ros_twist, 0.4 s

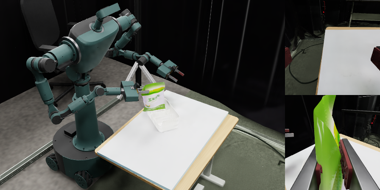R 386 22 266, 65 75 -15, 74 -66 -8, 12. L 400 412 170, 95 -1 -32, -1 -100 1, 86. Camera 1255 -1296 1315, -46 68 -56, 83 56 0

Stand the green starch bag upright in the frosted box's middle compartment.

right_twist: {linear: {x: 0.035, y: 0.115, z: -0.060}, angular: {x: -0.22, y: -0.25, z: 0.13}}
right_gripper: {position: 0.000}
left_twist: {linear: {x: 0.000, y: 0.000, z: 0.000}, angular: {x: 0.00, y: 0.00, z: 0.00}}
left_gripper: {position: 0.086}
